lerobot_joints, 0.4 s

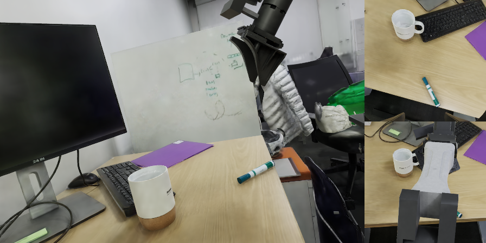R joints -15 85 71 -41 -9 -26, 349 -84 260, 59 1 -81, 20 -97 13, 63. Camera 438 516 286, 19 -97 -15, -97 -15 -21
{"j1.pos": -14.8, "j2.pos": 85.4, "j3.pos": 71.1, "j4.pos": -40.7, "j5.pos": -9.3, "j6.pos": -25.9, "grip.pos": 85}

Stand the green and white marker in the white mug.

{"j1.pos": -27.4, "j2.pos": 103.2, "j3.pos": 70.0, "j4.pos": -41.0, "j5.pos": -18.8, "j6.pos": -58.0, "grip.pos": 70}
